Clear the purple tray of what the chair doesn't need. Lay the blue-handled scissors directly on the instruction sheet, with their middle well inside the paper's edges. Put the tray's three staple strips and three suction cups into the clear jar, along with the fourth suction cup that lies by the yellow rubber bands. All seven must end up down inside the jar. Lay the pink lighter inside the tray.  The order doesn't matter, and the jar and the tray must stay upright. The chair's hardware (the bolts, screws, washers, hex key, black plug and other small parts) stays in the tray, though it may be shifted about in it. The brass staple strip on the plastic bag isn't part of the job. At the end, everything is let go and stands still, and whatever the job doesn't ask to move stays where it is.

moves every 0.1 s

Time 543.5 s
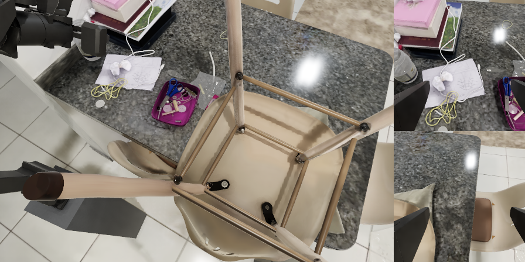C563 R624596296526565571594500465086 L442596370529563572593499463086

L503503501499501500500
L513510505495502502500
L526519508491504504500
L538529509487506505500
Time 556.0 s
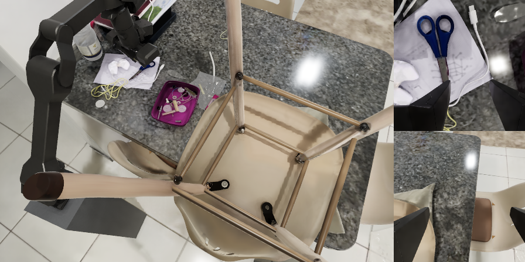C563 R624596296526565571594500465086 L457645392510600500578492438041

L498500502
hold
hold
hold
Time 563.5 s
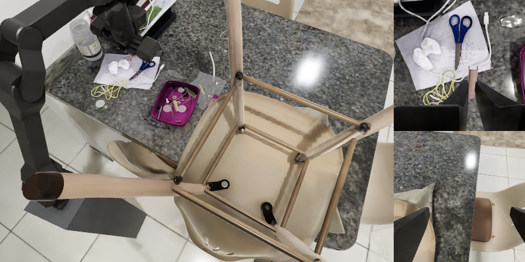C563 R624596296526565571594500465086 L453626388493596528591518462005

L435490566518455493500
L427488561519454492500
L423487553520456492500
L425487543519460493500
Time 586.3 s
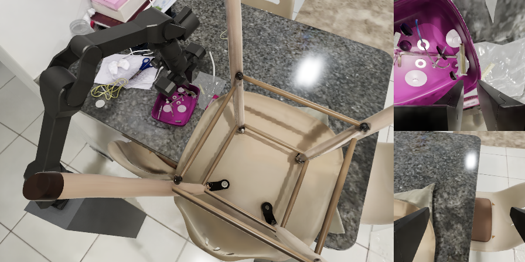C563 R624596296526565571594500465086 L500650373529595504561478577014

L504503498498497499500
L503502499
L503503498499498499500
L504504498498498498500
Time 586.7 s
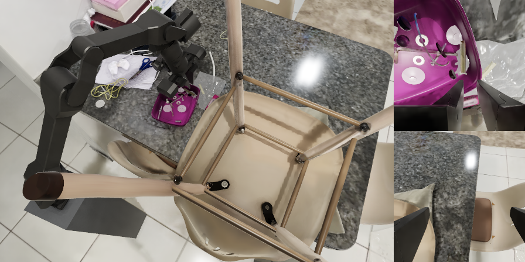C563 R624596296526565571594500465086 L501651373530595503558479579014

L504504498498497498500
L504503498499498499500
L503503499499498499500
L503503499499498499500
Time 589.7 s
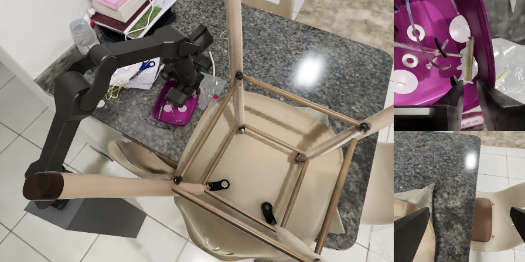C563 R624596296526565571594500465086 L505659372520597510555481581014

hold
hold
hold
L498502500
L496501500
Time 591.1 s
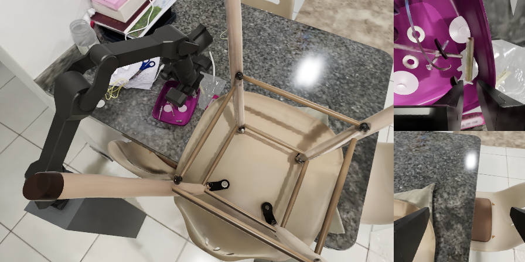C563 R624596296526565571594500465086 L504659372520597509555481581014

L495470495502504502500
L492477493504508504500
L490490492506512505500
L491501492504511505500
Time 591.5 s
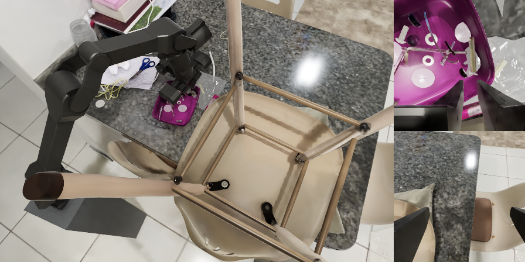C563 R624596296526565571594500465086 L501653369516598512566480573014

L490501493504510506500
L490500492505511506500
L490501492505511505500
L491500493505511505500
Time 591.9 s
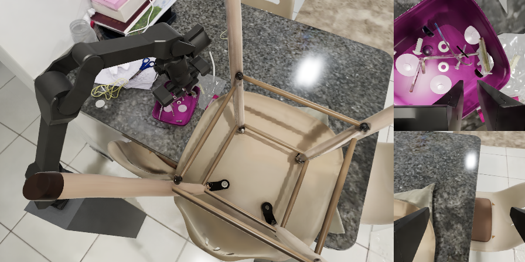C563 R624596296526565571594500465086 L497653366511598515577482561014

L489501492505512506500
L490500493504510505500
L491501492504511505500
L490500492505511506500
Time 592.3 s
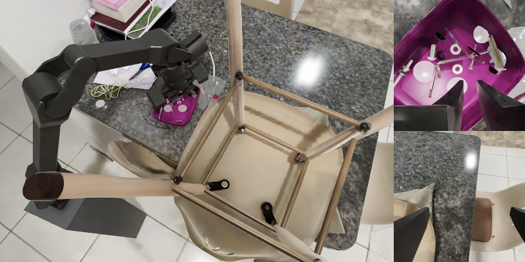C563 R624596296526565571594500465086 L493653363507598519587484547014

L490500493505510506500
L491500494504509505500
L492500494503509504500
L492500494504509504500
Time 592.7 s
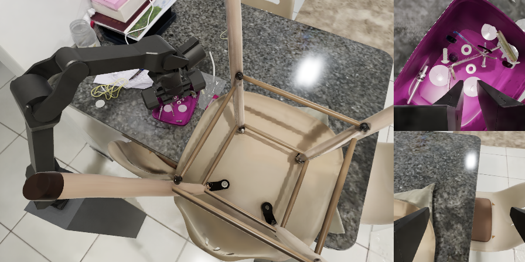C563 R624596296526565571594500465086 L489653360503597524593488534014

L493500494503508503500
L493500495503507503500
L494500496503506503500
L495500496503505503500
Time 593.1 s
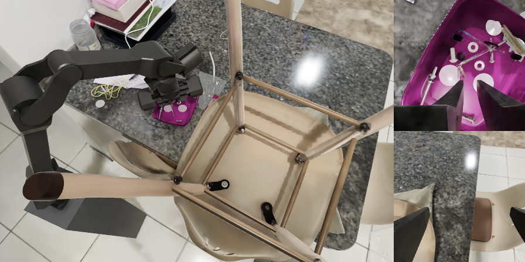C563 R624596296526565571594500465086 L487654358502596527596491525014

L496500496502505503500
L496499496502505503500
L496499497502505502500
L497500498502503501500
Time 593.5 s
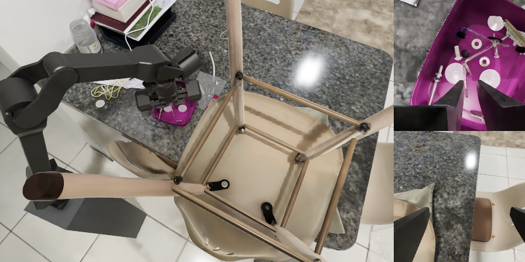C563 R624596296526565571594500465086 L485654357500595530598494518014

L497500498501503501500
L497499497501503502500
L497499497502504502500
L496500497502504502500
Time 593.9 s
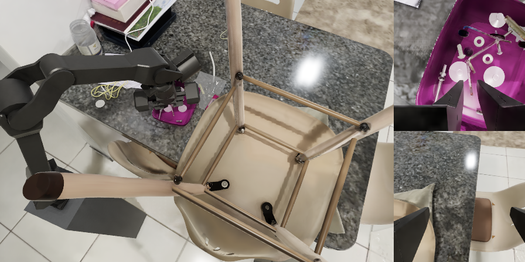C563 R624596296526565571594500465086 L484654356500595531599496513014

L496500498502504502500
L497499498502504502500
L496500497502504502500
L496500497501504502500
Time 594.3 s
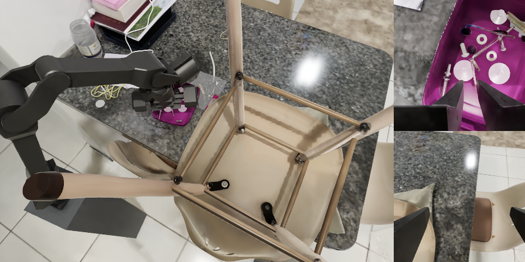C563 R624596296526565571594500465086 L482654355499594534600498508014

L497500498501503501500
hold
hold
hold
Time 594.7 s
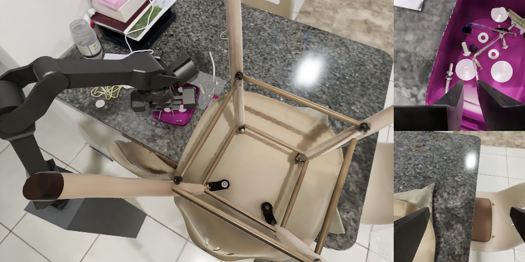C563 R624596296526565571594500465086 L482654355499594534600499506014

hold
L500501501
L500503502
L500504502
L499504501
L499504501
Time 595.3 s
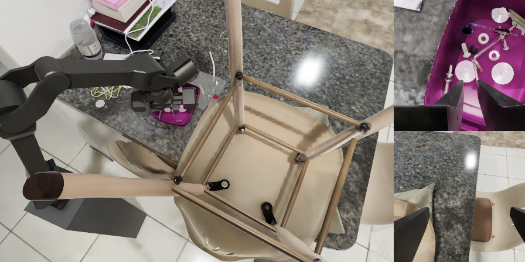C563 R624596296526565571594500465086 L482655355499594535600499506014

L499504502
L499505502
L499505501
L500505501
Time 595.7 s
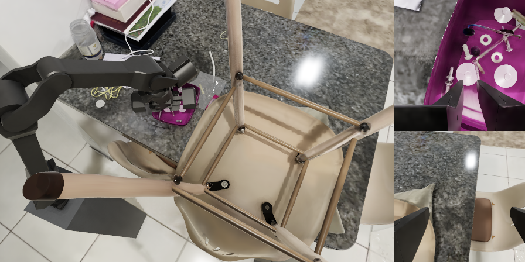C563 R624596296526565571594500465086 L481657356499594535600499506014

L500504502
L500504502
L500504501
L500505501
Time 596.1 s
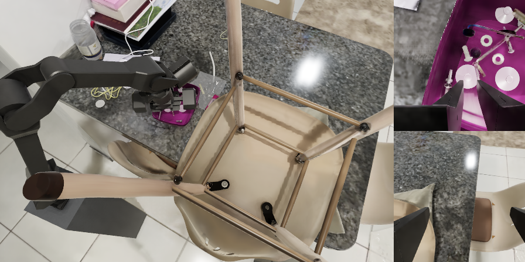C563 R624596296526565571594500465086 L481658357499594535600499506014

L499505501
L499504501
L500504501
L500505501
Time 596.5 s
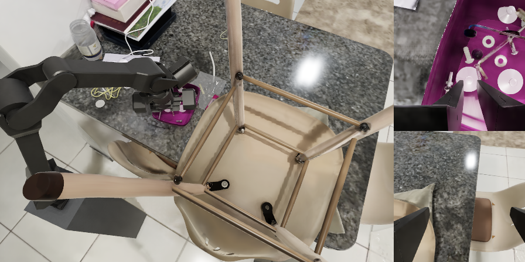C563 R624596296526565571594500465086 L481660357499594535600499506014

L500505502
L500505502
L499504501
L500502500
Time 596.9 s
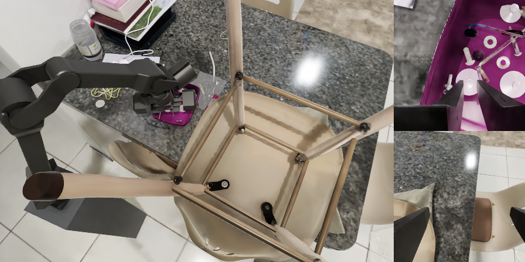C563 R624596296526565571594500465086 L481661358499594534600499506014

hold
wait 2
L500500500500500501492
L501500500500500501492
hold
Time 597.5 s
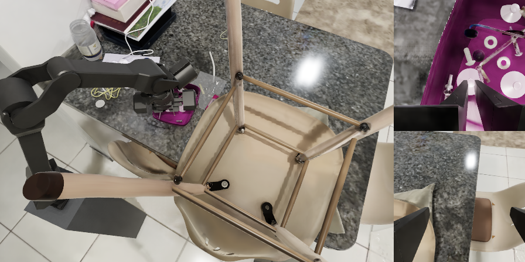C563 R624596296526565571594500465086 L481661358499594534600499506006

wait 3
L500500500500500500507
hold
L500499500
L500498499
L497481502
L494465504501501500500
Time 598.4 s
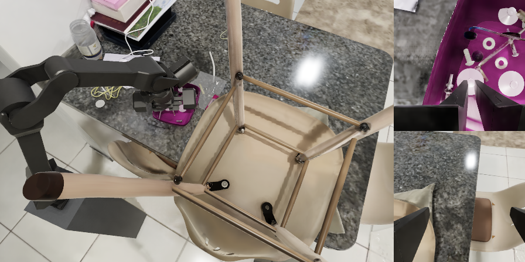C563 R624596296526565571594500465086 L481657358498594534600500506006

L488457512507502499500
L481461517511503500500
L476464520512503501500
L475464521512503500500
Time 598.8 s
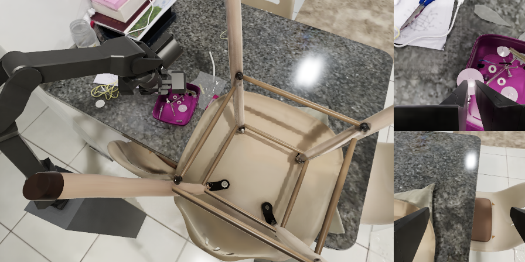C563 R624596296526565571594500465086 L473642365500589546600499501006

L475465521512503500500
L475464521513503500500
L485477512508501500500
L495492504
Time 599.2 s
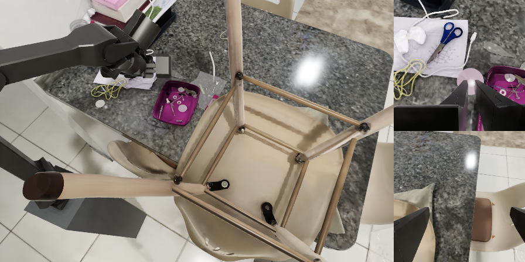C563 R624596296526565571594500465086 L466631372502582558600499498006

hold
hold
hold
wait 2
L498498505500499500500
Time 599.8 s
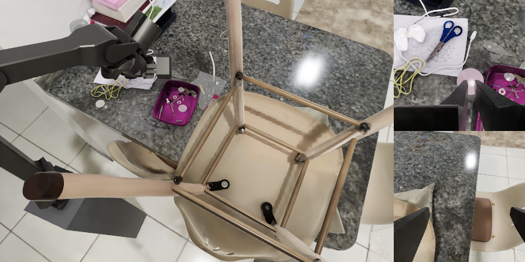C563 R624596296526565571594500465086 L466631372502582557600499499006

L490495518500495500500
L478491535500490500500
L465487550500485500500
L452486559501482500500
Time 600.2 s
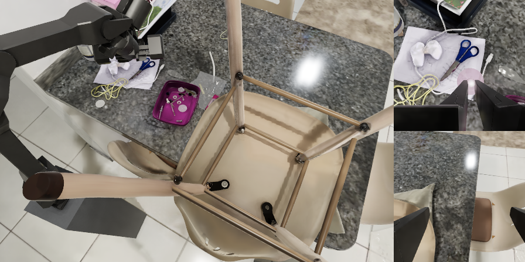C563 R624596296526565571594500465086 L456627387493582557599499514006

L439486563501479500500
L429488561500478500500
L422490554500479500500
L421493543500481500500
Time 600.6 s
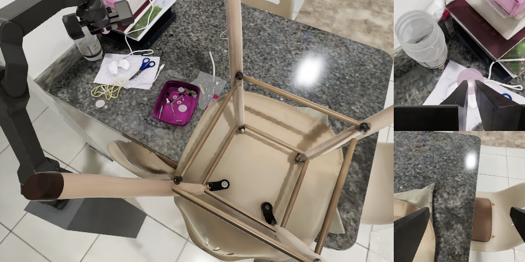C563 R624596296526565571594500465086 L428623411477581553591499542006

L428495532500483499500
L442496522500487499500
L464499512500492500500
L487500504500497500500
